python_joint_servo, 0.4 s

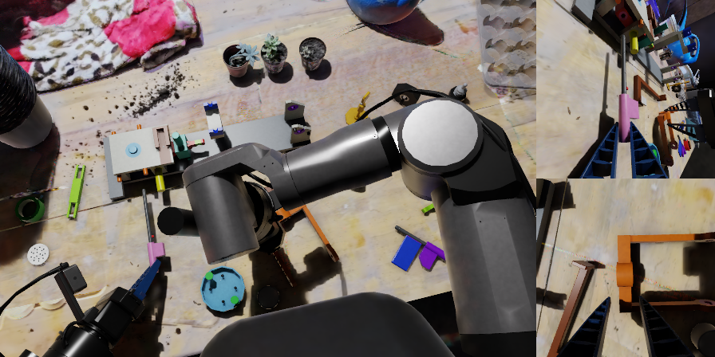R joints -96 -30 89 -102 -81 87 78, 317 -38 41, 12 -24 -96, -95 -32 -4, 35. L joints 34 49 -8 -129 99 19 98, 279 173 36, 70 -58 -41, 1 -56 83, 13. Camera 144 -7 841, 30 -6 -95, -21 -98 0
right.servo_j([-1.681, -0.530, 1.559, -1.773, -1.409, 1.526, 1.354])
right.gripper.move(0.035)
left.servo_j([0.594, 0.847, -0.147, -2.245, 1.732, 0.327, 1.702])
left.gripper.move(0.013)

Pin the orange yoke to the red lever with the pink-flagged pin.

right.servo_j([-1.657, -0.520, 1.578, -1.755, -1.384, 1.503, 1.350])
right.gripper.move(0.036)
left.gripper.move(0.000)
